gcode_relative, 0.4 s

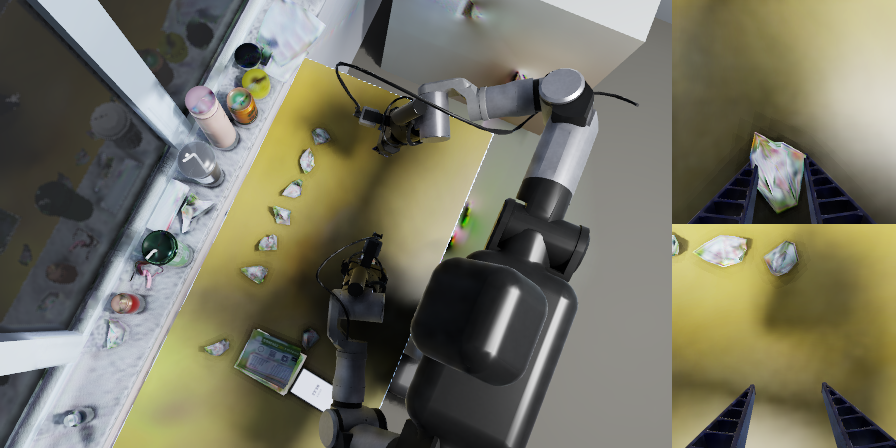R 345 -422 111, 43 6 -90, 15 -99 0, 57. L 233 -120 13, 4 -51 -86, -100 -9 1, 38. Camera 253 53 1429, 7 -16 -98, -91 -41 0

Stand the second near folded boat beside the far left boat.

T1 G91 G1 X0.0 Y0.0 Z0.0 A0.0 B0.0 C0.0 S57.7
T2 G91 G1 X0.5 Y0.5 Z15.7 A0.1 B0.0 C-0.2 S36.8
